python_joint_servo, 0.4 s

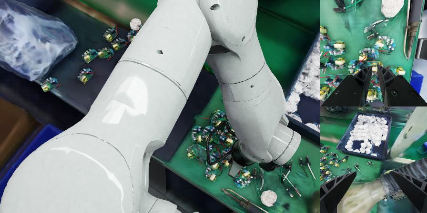R joints -21 12 0 -131 96 37 -20, 357 -316 229, 53 14 -83, 25 -97 -1, 89. L joints -4 -83 50 -102 -91 41 7, 278 24 39, 0 0 -100, -100 0 0, 19. Camera 39 141 805, 31 20 -93, 55 -83 0
right.servo_j([-0.370, 0.208, -0.003, -2.280, 1.674, 0.638, -0.342])
right.gripper.move(0.089)
left.servo_j([-0.070, -1.457, 0.867, -1.779, -1.589, 0.711, 0.116])
left.gripper.move(0.019)

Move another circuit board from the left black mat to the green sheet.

left.servo_j([-0.069, -1.464, 0.872, -1.773, -1.601, 0.706, 0.122])
left.gripper.move(0.031)
